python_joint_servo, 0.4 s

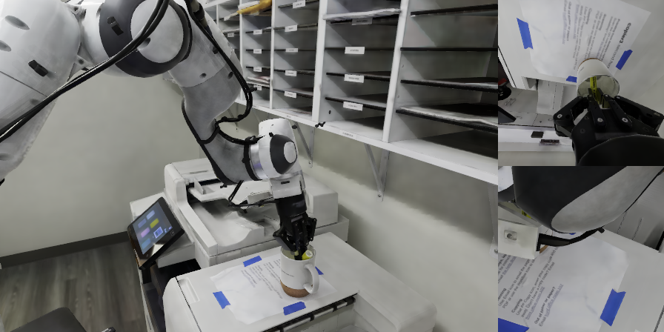R joints -1 36 0 -104 -27 135 116, 634 -71 104, -5 -31 -95, 99 -16 0, 17. Camera 11 -465 593, 70 64 -32, 67 -74 -1
arm.servo_j([-0.025, 0.625, 0.001, -1.811, -0.463, 2.353, 2.025])
arm.gripper.move(0.017)

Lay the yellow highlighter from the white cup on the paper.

arm.servo_j([-0.165, 0.446, 0.060, -1.923, -0.244, 2.374, 1.833])
arm.gripper.move(0.000)
